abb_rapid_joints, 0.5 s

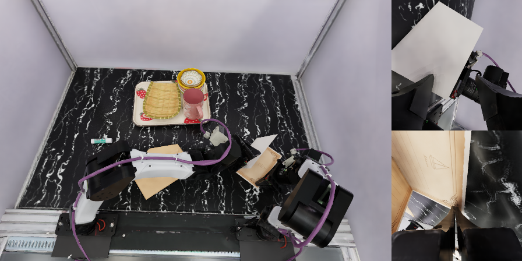R joints -34 77 28 -39 -31 6, 169 -307 13, 32 41 -85, -54 -66 -52, 0. L joints -70 121 83 6 -18 -92, 224 -250 118, 57 -66 -49, 20 -47 86, 71. Camera -128 -50 870, 52 -1 -86, 3 -100 2
T_ROB_R: MoveAbsJ [-34.1,77.4,28.2,-39.4,-31.1,5.6], vmax, fine, tool0;
T_ROB_R: g_MoveTo 0.0;
T_ROB_L: MoveAbsJ [-70.4,120.8,83.4,5.6,-18.2,-91.8], vmax, fine, tool0;
T_ROB_L: g_MoveTo 71.5;

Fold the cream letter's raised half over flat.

T_ROB_R: MoveAbsJ [-38.4,74.3,32.4,-48.9,-30.0,-0.3], vmax, fine, tool0;
T_ROB_L: MoveAbsJ [-72.7,126.9,87.3,0.1,-18.7,-95.6], vmax, fine, tool0;
T_ROB_L: g_MoveTo 28.9;
